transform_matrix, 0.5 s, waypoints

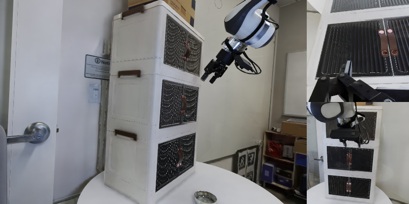R 687 -104 535, 60 12 -79, -20 98 0, 87. Camera 154 571 440, 82 -57 -2, -57 -82 6
matrix: -0.775 -0.195 0.602 0.687 -0.155 0.981 0.119 -0.104 -0.613 -0.001 -0.790 0.535; gripper: 0.087

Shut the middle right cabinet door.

matrix: -0.772 -0.219 0.597 0.657 -0.168 0.976 0.141 -0.105 -0.613 0.009 -0.790 0.539; gripper: 0.088
